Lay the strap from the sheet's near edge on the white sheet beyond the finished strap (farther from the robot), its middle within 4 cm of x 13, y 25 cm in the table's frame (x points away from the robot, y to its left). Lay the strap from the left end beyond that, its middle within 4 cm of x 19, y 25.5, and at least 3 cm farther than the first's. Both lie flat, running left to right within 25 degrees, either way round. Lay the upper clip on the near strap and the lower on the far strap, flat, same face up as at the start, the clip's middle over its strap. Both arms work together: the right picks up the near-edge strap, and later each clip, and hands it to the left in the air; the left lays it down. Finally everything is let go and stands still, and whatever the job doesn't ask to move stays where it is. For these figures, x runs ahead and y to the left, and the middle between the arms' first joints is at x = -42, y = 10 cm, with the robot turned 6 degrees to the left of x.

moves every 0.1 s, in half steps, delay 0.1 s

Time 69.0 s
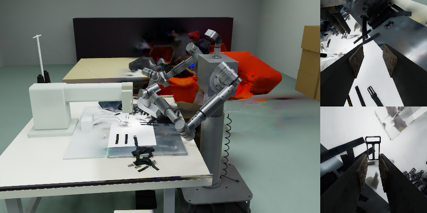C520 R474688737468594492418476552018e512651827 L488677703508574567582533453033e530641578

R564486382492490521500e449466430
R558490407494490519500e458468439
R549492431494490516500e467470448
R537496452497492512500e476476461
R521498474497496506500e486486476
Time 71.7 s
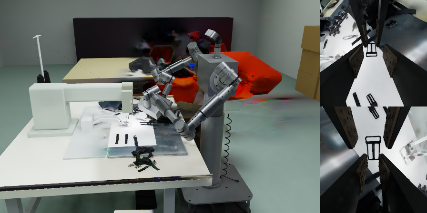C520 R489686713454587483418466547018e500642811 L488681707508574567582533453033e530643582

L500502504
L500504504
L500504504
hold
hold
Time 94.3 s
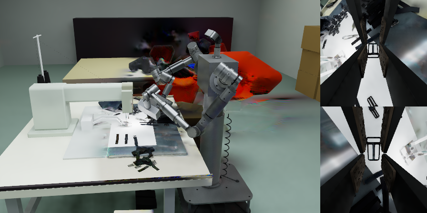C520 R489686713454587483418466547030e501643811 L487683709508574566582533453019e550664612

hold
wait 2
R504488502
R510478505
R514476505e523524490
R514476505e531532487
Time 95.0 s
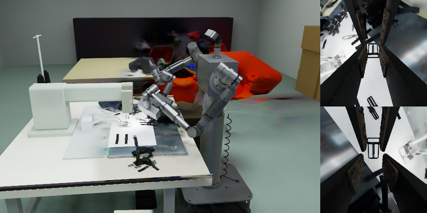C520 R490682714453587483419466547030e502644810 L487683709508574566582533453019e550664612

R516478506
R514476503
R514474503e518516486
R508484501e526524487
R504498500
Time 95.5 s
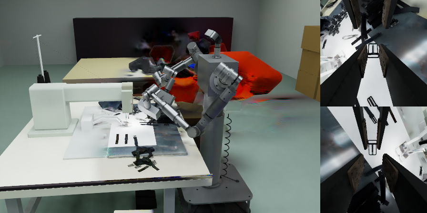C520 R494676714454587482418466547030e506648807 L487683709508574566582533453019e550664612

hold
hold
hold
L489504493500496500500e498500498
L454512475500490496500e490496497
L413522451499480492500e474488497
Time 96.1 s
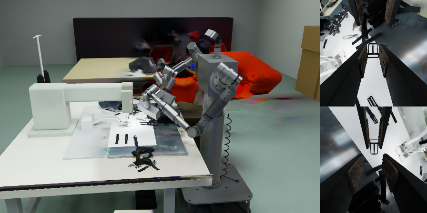C520 R494676715454587483419466547030e507649807 L484684707507574567584532456019e548663612

L379526427499472488500e462482494
L362528411504466484500e456476493
L359530403508464481500e452472495
L369530406510464479500e448468497
L386524416514466477500e450466497
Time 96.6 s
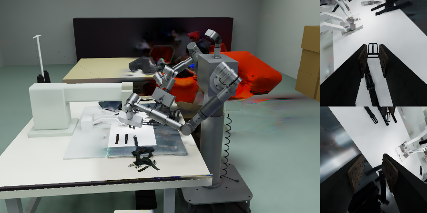C520 R494676715454587483418466547030e507649807 L450693684498571571597518485019e539657611

L408520432516470478500e452466499
L429516452518476480500e458468502
L449512473518482484500e466472502
L467506487513486487500e474478501
L482500496509492493500e484486500
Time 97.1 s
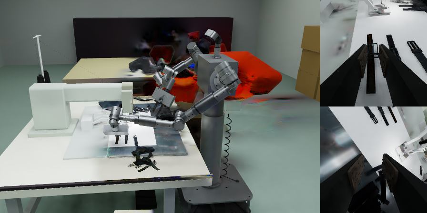C520 R494676715454587483418466547030e507649807 L433697673494560579600501506019e529650611

L492498499e492492501
hold
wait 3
L502504502
L502508502500498500500
L502508504500496500500
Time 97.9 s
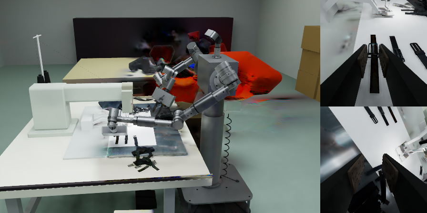C520 R494676715454587483418466547030e507649807 L432698673493559580600501509019e529650611

L504508504498496498500
L502508504500496500500
L502506504
L502506502500498500500
L502504502
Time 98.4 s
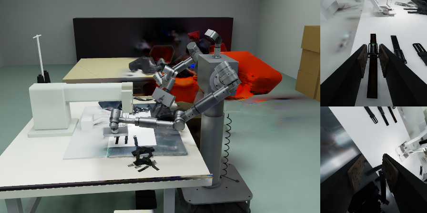C520 R494676715454587483418466547030e507649807 L433699674491559580599500511019e530651612

L500504500
L500506500
L500504500
L500504500
L500506500
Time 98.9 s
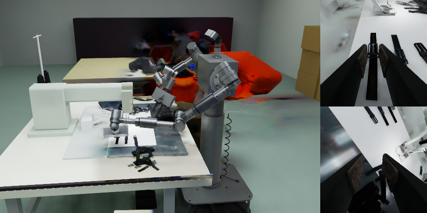C520 R494676715454587483418466547030e507649807 L433700674491559580599500511019e531652612

L500506500
L500504500
L500504500
L500504500
L500504500
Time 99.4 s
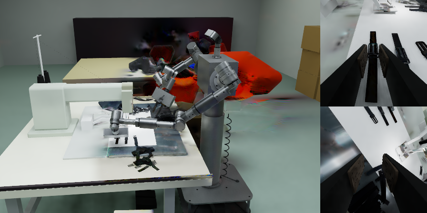C520 R494676715454587483418466547030e507649807 L433701674491559580599500511019e531652612

hold
hold
hold
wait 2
L498500500500498500515
L500500500500498500515
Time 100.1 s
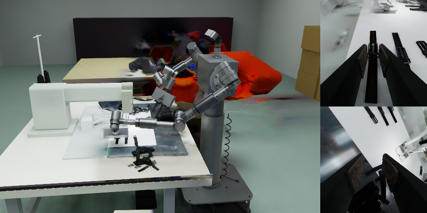C520 R494676715454587483418466547030e507649807 L433702674490559580599500512027e531652612

L500502500500500500506
hold
hold
hold
L500488496
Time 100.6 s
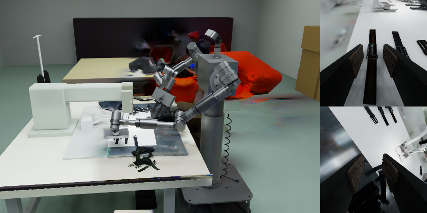C520 R494676715454587483418466547030e507649807 L433703674490559580599500512034e531652612

L501476494
L501472494
L501474492
L501474492
L501478494
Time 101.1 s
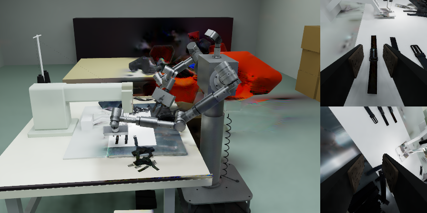C520 R494676715454587483418466547030e507649807 L433695672490559580599501512034e531652612

L500490498
hold
hold
hold
hold
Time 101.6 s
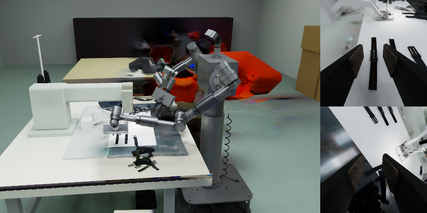C520 R494676715454587483418466547030e507649807 L433694672490559580599501512034e531652612

hold
hold
hold
hold
hold
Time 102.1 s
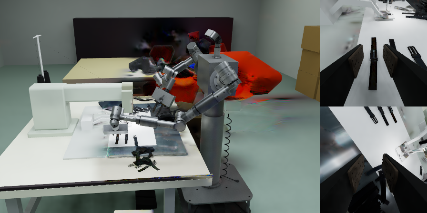C520 R494676715454587483418466547030e507649807 L433694672490559580599501512034e531652612

hold
hold
hold
hold
hold
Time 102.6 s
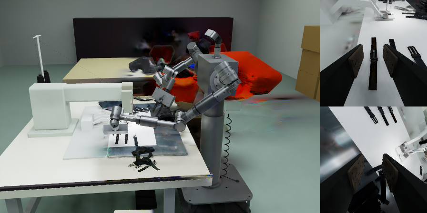C520 R494676715454587483418466547030e507649807 L433694672490559580599501512034e531652612

done
